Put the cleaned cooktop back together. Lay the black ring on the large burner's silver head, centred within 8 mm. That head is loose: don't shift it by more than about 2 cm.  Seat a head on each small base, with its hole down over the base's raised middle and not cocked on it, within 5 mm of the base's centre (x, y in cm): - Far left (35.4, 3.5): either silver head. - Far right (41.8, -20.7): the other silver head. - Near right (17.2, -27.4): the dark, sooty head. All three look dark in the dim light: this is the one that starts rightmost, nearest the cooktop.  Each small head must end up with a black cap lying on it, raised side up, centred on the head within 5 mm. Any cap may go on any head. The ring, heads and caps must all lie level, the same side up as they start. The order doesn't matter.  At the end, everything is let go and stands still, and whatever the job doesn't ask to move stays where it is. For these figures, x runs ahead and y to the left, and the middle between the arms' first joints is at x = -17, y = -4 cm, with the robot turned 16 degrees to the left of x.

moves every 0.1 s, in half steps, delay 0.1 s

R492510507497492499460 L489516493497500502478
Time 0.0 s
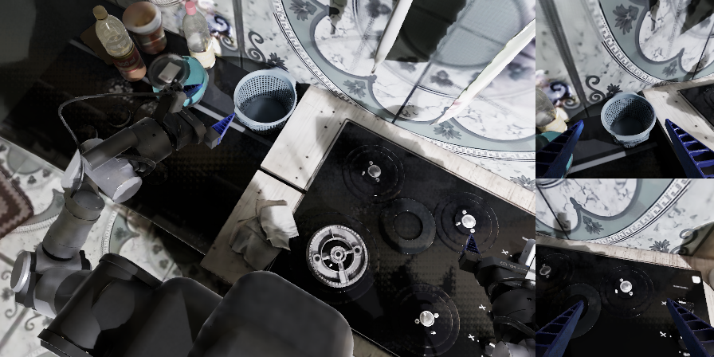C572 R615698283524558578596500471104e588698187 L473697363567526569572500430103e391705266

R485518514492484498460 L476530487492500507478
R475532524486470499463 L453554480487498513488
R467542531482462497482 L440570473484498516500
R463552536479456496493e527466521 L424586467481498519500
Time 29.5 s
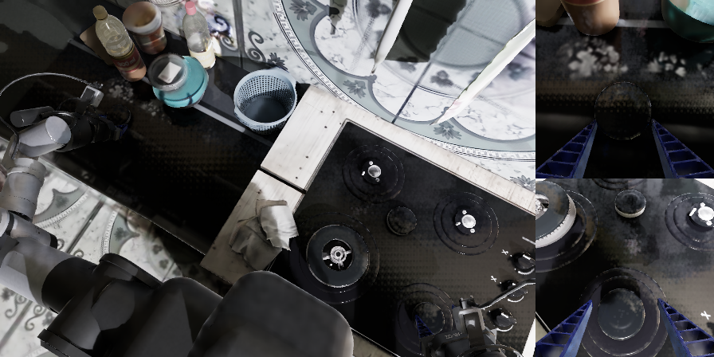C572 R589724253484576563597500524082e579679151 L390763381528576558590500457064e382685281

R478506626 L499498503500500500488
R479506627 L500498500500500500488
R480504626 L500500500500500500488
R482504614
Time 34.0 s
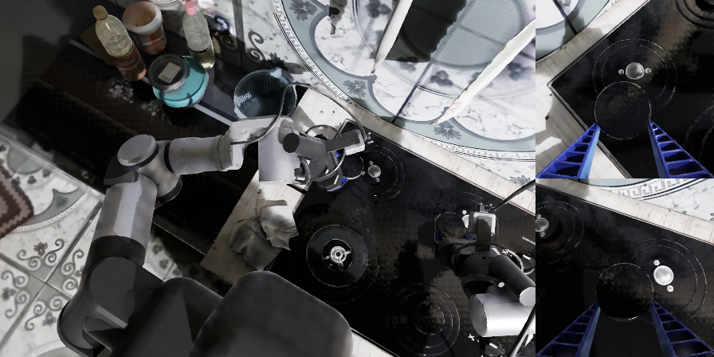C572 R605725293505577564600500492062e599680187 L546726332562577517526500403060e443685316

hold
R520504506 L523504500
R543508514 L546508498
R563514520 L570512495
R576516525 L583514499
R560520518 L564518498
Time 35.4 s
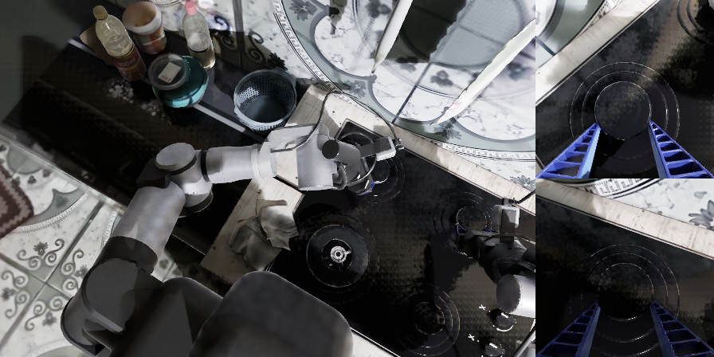C572 R621733298506576564600500491062e599682193 L564733332562576517526500403060e459687312

L499504498
L499504498
L499504498
L499504498
L499504498
R500502500500500500522 L499504498500500500523
R500502500500500500522 L499504498500500500523
R500500500500500500516 L499502498500500500516
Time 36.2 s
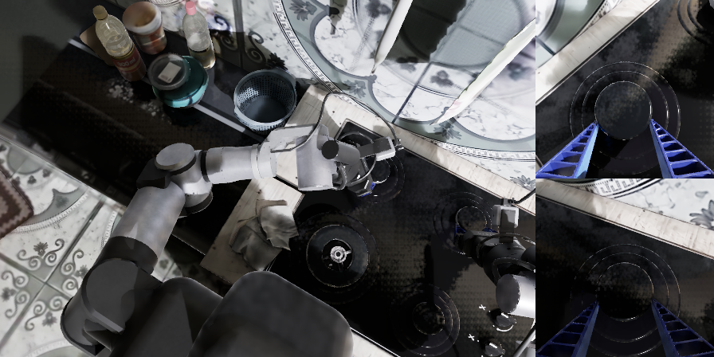C572 R621733298506576564600500491080e599682193 L564734332562577517526500403080e459687312

hold
R502478496 L496478500
R503454493 L489460502
R511430479 L477436509
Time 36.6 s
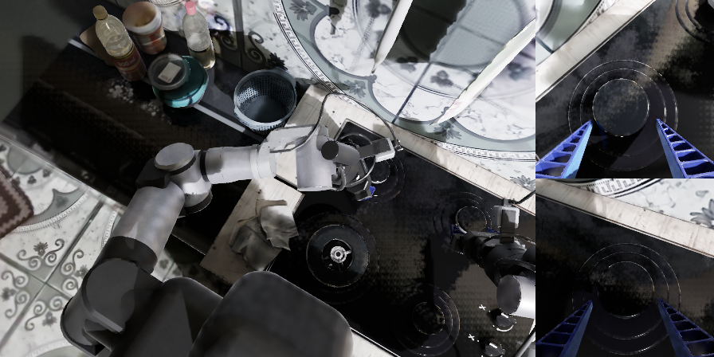C572 R621731297505577564600501491082e599681192 L563732331562577517526500403081e458687313

R514420466 L466428509
R525428441 L437432515
R528438427 L411442519
R527460440 L406458522
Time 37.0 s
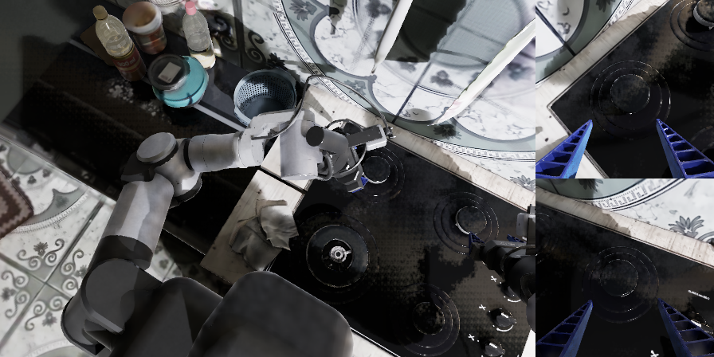C572 R624717288505576564600501492082e601673186 L553719333562577517526500403081e451682316

R518472461 L418464515
R506488480 L442474509
R503494493 L460482508
L480492502
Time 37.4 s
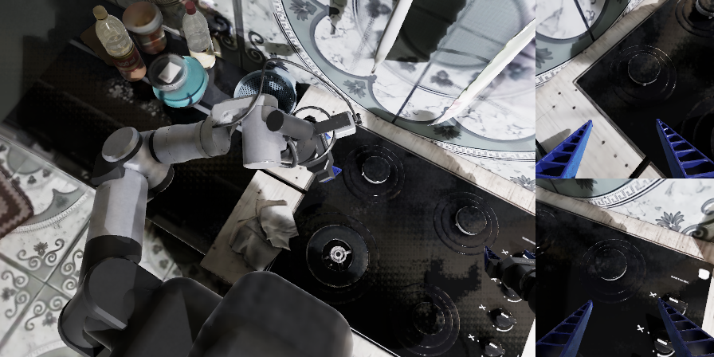C572 R627712281506576564600500491082e600669180 L539713336562576517526500403081e437680318

L493496504
hold
hold
hold
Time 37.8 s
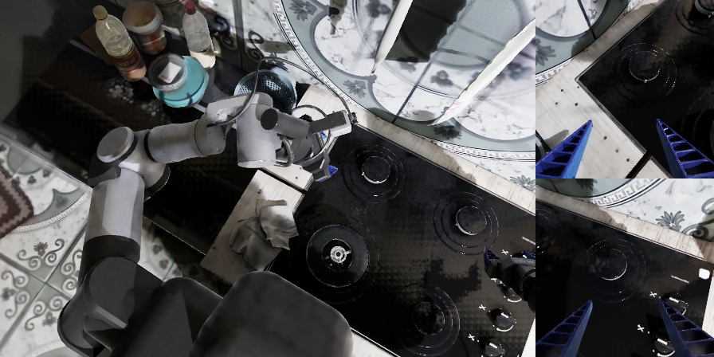C572 R627712281505576564600500491082e600669180 L537712336562576517526500403081e436680318

hold
hold
hold
hold
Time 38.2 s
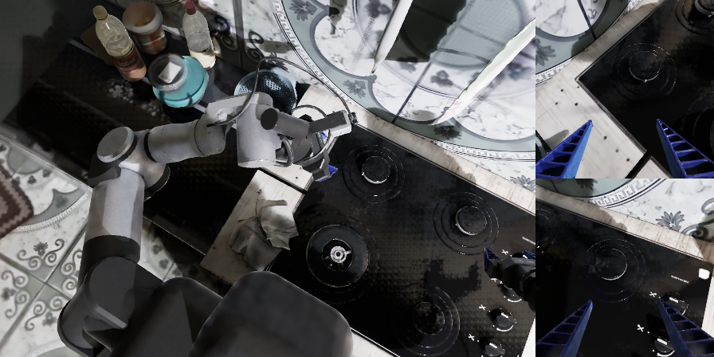C572 R627712281505576564600500491082e600669180 L537712336562576517526500403081e436680318

hold
hold
hold
hold
